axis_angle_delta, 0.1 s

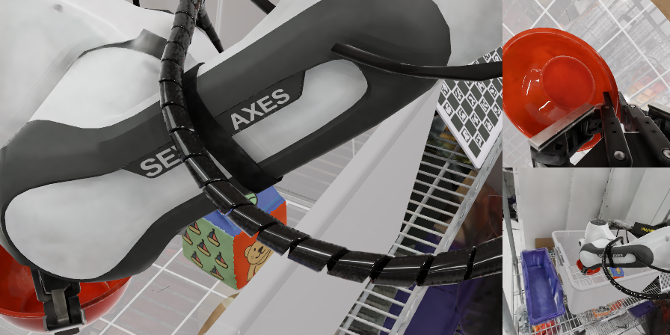R 785 83 59, 10 -8 -99, -75 65 -13, 10. Camera 395 404 576, 42 -68 -59, -85 -52 0

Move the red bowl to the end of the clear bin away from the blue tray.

position: -0.5 -0.1 3.1; rotation: 0.11 0.84 -0.53 0.9; gripper: 0.0
